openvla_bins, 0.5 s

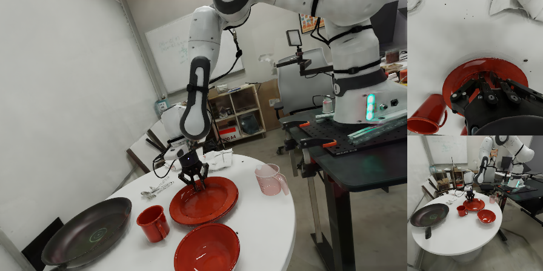R -14 213 800, 34 92 21, 93 -36 8, 22. Camera 455, -31 -90 -30

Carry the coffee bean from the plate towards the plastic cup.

128 128 128 129 128 128 68
